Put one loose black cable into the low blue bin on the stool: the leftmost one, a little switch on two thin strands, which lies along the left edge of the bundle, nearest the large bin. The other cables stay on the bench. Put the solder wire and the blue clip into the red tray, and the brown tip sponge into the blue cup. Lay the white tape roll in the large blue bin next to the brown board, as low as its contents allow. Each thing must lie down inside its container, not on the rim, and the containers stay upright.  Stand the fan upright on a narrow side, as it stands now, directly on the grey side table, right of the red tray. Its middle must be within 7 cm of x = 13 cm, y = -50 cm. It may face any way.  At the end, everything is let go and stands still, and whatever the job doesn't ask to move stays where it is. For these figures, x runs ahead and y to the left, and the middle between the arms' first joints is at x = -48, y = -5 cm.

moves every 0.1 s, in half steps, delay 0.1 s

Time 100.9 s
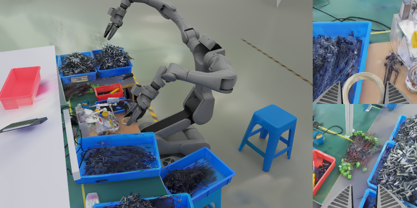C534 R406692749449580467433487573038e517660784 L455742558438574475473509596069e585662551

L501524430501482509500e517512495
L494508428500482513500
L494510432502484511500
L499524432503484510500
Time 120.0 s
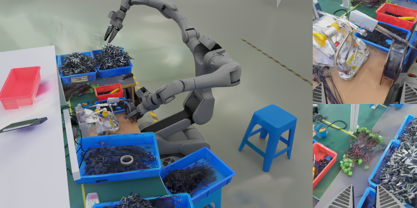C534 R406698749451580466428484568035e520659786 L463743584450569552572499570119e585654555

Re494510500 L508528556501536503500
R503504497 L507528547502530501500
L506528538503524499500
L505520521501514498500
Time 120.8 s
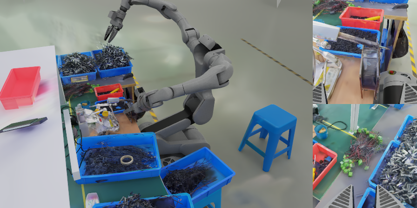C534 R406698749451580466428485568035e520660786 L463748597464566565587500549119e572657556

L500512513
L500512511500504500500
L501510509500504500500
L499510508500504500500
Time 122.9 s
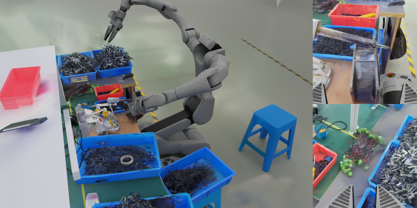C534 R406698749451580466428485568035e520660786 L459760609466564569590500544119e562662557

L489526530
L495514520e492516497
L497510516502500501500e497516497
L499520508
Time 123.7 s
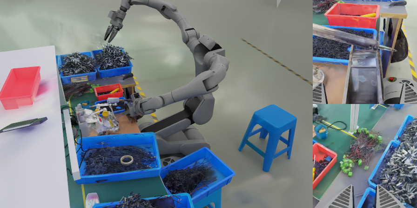C534 R406698749451580466428485568035e520660786 L456765616466563570590500544119e558666558

L495506509
L495506509
L495504507
L499502504502500501460
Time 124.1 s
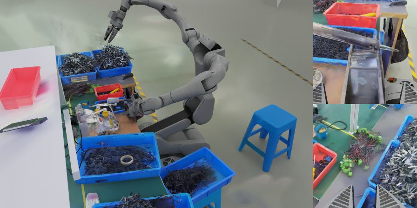C534 R406698749451580466428485568035e520660786 L455767617466563570590500544119e557667558

L499498502502500501460
L499498502502500501460
L497498501500500500460
L500498500500500500460
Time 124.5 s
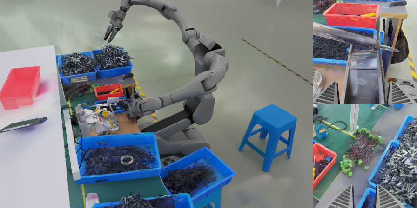C534 R406698749451580466428485568035e520660786 L455767618466562571590500544080e557667558

L500498500500500500460
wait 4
L504500489500498500490
L511500476500496500490
L514498467
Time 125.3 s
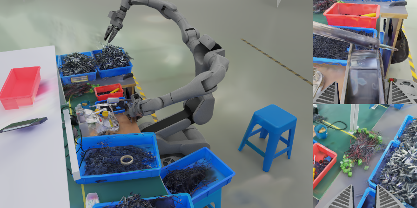C534 R406698749451580466428485568035e520660786 L456767616465562570589500545080e558668558

L517498466500496500490
L518500468
L522498469
L526498473
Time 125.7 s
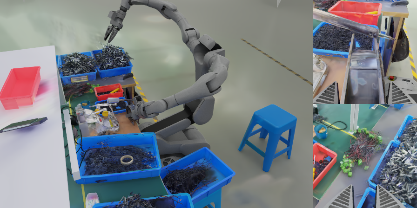C534 R406698749451580466428485568035e520660786 L460767610464562570588499547079e563668555

L527498478
L533494484e545506482
L538488490e552506480
L550490503500502500490
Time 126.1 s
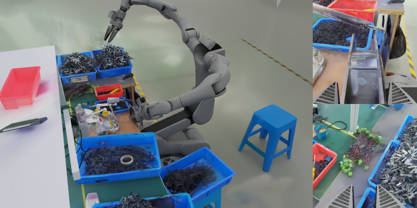C534 R406698749451580466428485568035e520660786 L465767607464562570589499546079e569668553

L558494516499504502490
L555494537
L545490548501502503490
L532490558
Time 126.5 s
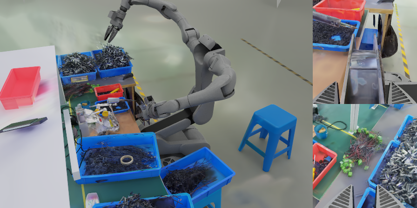C534 R406698749451580466428485568035e520660786 L477766612466562571590499544079e579669550

L522494563
L509496569497498503490
L502498571496498505490
L491496573
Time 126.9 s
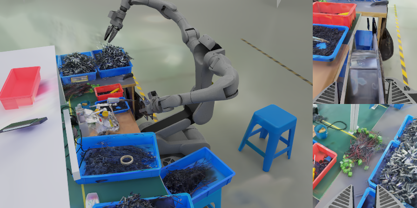C534 R406698749451580466428485568035e520660786 L480766627464562570589501545079e583669550

L486498574499498504490
L482502574496498505490
L482504574
L480502574499500504490
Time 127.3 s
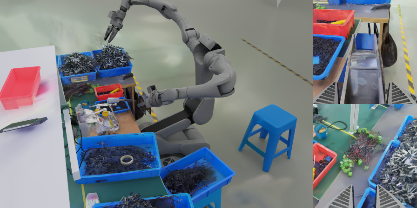C534 R406698749451580466428485568035e520660786 L476764641461562568588505547079e576666552

L481504572497498503490
L482502574497494501490
L482500574499494502490
L485502573499494502490e451504519
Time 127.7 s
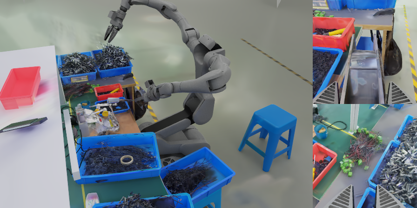C534 R406698749451580466428485568035e520660786 L471763653457561566586507550079e567663555

L485502573499492502490e448506520
L488506574501490498490
L490504575501490498490
L488498576500488500490
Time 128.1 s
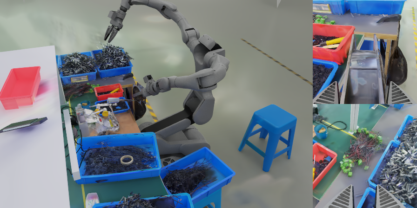C534 R406698749451580466428485568035e520660786 L467762666451561563582507557079e558663560

L490498577500488500490
L487496578500488500490e440518536
L484494579502488501490e440526538
L488506574503488499490
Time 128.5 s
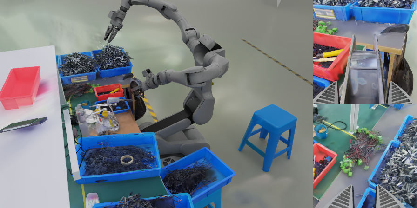C534 R406698749451580466428485568035e520660786 L462759681444560558576508565079e546663568

L485504573503486499490
L475490576504486501490
L473490575502488501490
L469490574502488501490
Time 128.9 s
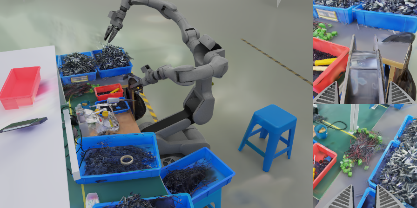C534 R406698749451580466428485568035e520660786 L457759695439560552568506573079e534666579

L466488573504488501490e453532560
L462488569504488499490e458536557
L461498562503488497490
L456498559503490499490
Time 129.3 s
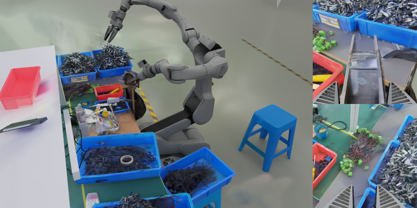C534 R406698749451580466428485568035e520660786 L449757708435559547561504579079e526670592

L451492559504492501490
L444488554504492501490
L441486551504492501490
L439488546
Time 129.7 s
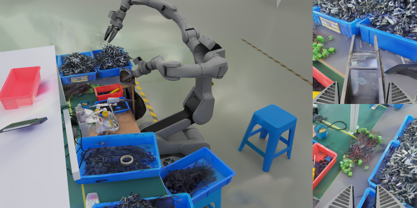C534 R406698749451580466428485568035e520660786 L438755717431558544556503583078e522672604

L440494544502498501490
L437498541503496499490
L435500538
L436504537
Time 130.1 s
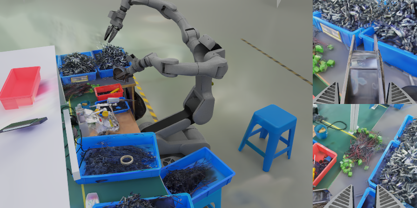C534 R406698749451580466428485568035e520660786 L426754724431558543554501584078e520673615

L433506533502498501490e494528557
L439514527e496534554
L450522522
L462520518
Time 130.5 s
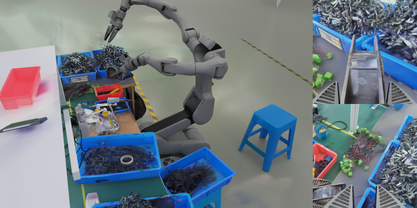C534 R406698749451580466428485568035e520660786 L413757729431558543553500585078e519677626

L470516513
L480518510
L483518507
L487514506500502500490e499522510
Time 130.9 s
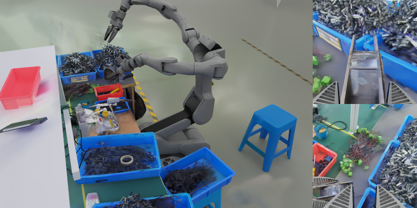C534 R406698749451580466428485568035e520660786 L409759731431558543553500585078e520680631

L492512506e499522504
L497518503
L499516504
L497506503
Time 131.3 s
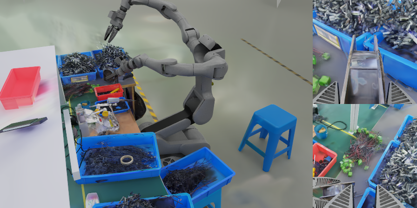C534 R406698749451580466428485568035e520660786 L408762731431558544554500584078e520683633

L497506501
L497508501
L495510502
L495504502
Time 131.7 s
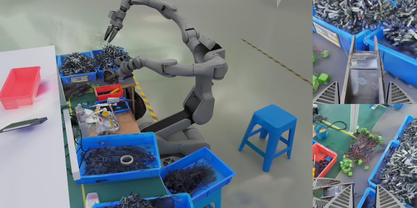C534 R406698749451580466428485568035e520660786 L408764731432558544554500584078e520684633

L497502503501500503519e498512495
L499502502500500500519e498512495
L501504498500500500518
L500508494
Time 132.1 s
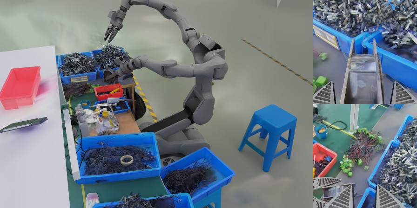C534 R406698749451580466428485568035e520660786 L407763732431557545554499584094e520685633

L499506496
hold
hold
hold
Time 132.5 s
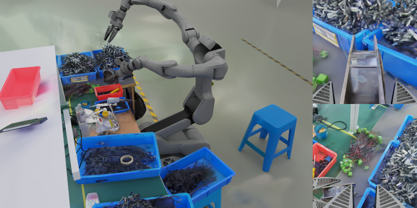C534 R406698749451580466428485568035e520660786 L407764732431558544554500584095e519686633

hold
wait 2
L526474482
L553450466
L563432455
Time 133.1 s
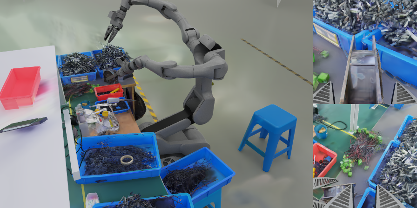C534 R406698749451580466428485568035e520660786 L413760729431557544554500584095e519684625

L562428452
L561428454e507480415
L560428456e510482423
L538466471
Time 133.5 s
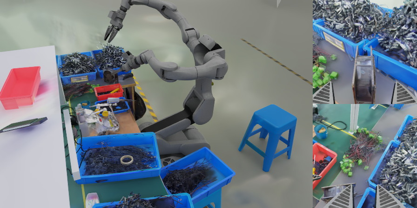C534 R406698749451580466428485568035e520660786 L423746722430556545554500584095e519680610

L515496486
L505502498
L506502500
L506502500
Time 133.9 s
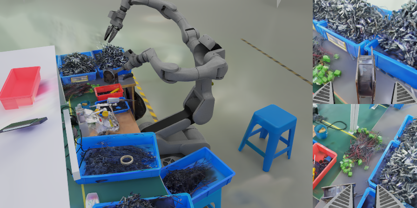C534 R406698749451580466428485568035e520660786 L425743720431557544554500584095e520679606

L506504500
hold
hold
hold
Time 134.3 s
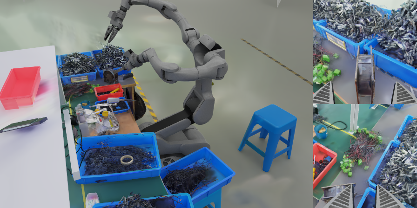C534 R406698749451580466428485568035e520660786 L426743720431557544554500584095e520679606

hold
hold
hold
hold
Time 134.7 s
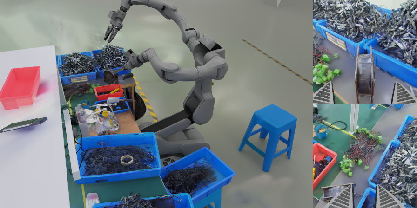C534 R406698749451580466428485568035e520660786 L426743720431557544554500584095e520679605

hold
hold
hold
hold
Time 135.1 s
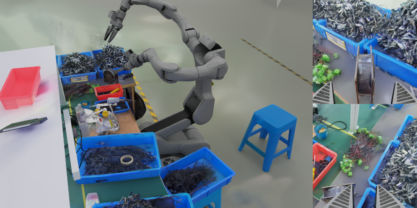C534 R406698749451580466428485568035e520660786 L426743720431557544554500584095e520679605

hold
hold
hold
hold
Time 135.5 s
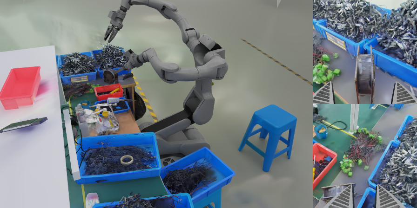C534 R406698749451580466428485568035e520660786 L426743720431557544554500584095e520679605

done
